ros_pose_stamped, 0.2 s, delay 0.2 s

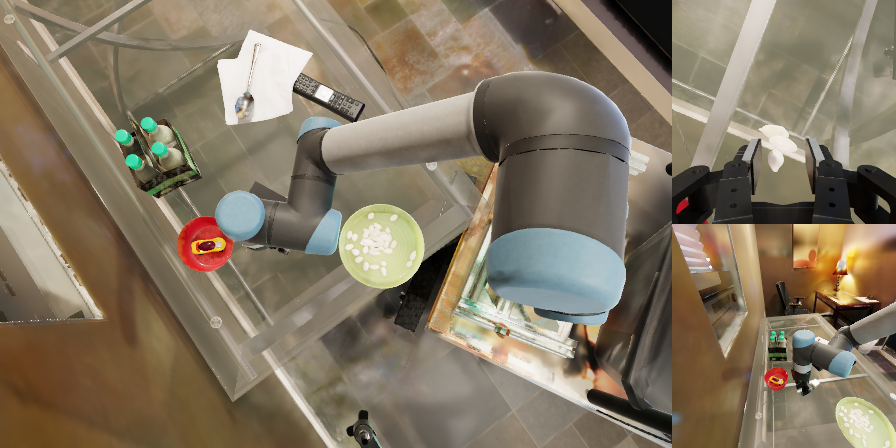R 523 281 20, -1 0 -100, -100 7 0, 32. Camera 335 338 975, 7 -15 -99, -91 -42 0
pose: {position: {x: 0.5226, y: 0.2813, z: 0.0200}, orientation: {x: 0.681, y: -0.732, z: 0.000, w: 0.003}}
gripper: {position: 0.0316}

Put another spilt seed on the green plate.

pose: {position: {x: 0.5229, y: 0.2816, z: 0.0201}, orientation: {x: 0.681, y: -0.732, z: 0.000, w: 0.003}}
gripper: {position: 0.0175}
